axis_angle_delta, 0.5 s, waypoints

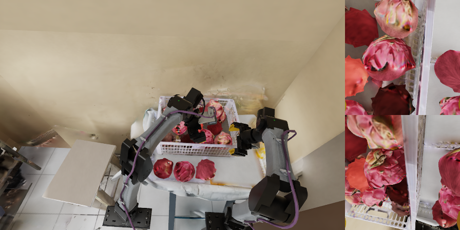R 310 -233 212, 29 41 -86, -96 6 -29, 92. L 348 -86 234, 11 -54 -83, -99 -14 -3, 93. Camera -93 40 885, 62 2 -78, 5 -100 2

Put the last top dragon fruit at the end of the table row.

right position: 11.0 -0.9 3.0; rotation: -0.55 -0.81 0.19 19.1; gripper: 9.3
left position: 11.2 -0.4 -0.8; rotation: -0.94 -0.29 0.20 20.4; gripper: 9.3
